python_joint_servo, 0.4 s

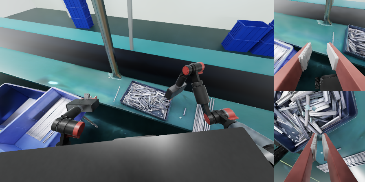R joints 138 -78 -105 -77 23 122 -13, 455 -306 109, -1 1 -100, 46 -89 -1, 10. L joints -71 -101 134 -137 40 77 -15, 469 263 191, 78 -9 -61, -10 -99 1, 30. Torso joints 567. Base. Head -6 54. Camera 106 -7 743, 58 -5 -81, -9 -100 0
right.servo_j([2.402, -1.361, -1.836, -1.352, 0.407, 2.122, -0.232])
right.gripper.move(0.010)
left.servo_j([-1.248, -1.763, 2.331, -2.394, 0.706, 1.349, -0.257])
left.gripper.move(0.030)
torso.move(0.567)
base.move(0.000, 0.000, 0.000)
head.move(-0.098, 0.947)

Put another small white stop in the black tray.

right.servo_j([2.439, -1.460, -1.837, -1.099, 0.295, 1.931, -0.366])
right.gripper.move(0.000)
head.move(-0.098, 0.946)
